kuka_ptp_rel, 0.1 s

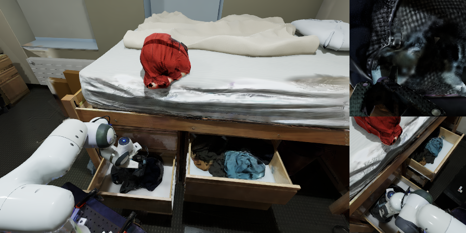R joints 24 87 0 -81 28 180 -30, 566 211 -730, 16 7 -99, -40 91 0, 88. Camera 21 -434 403, 68 36 -64, 47 -88 0

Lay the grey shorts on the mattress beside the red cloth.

PTP_REL {A1 0.11, A2 0.80, A3 -0.18, A4 1.09, A5 0.03, A6 -0.35, A7 0.13}
GRIP(87.5)
